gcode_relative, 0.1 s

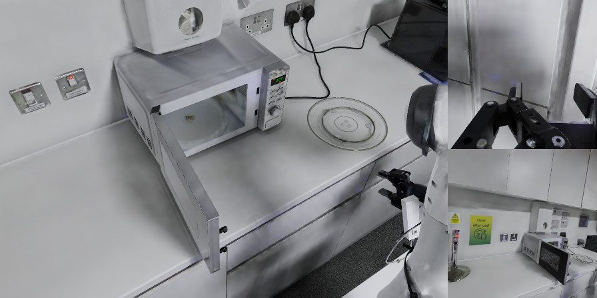R 346 -329 -46, 90 2 -44, 43 6 90, 63. Camera -6 468 869, 58 -35 -73, -52 -86 0

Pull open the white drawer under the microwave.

G91 G1 X3.3 Y-0.1 Z-3.0 A0.0 B0.0 C0.0 S61.7
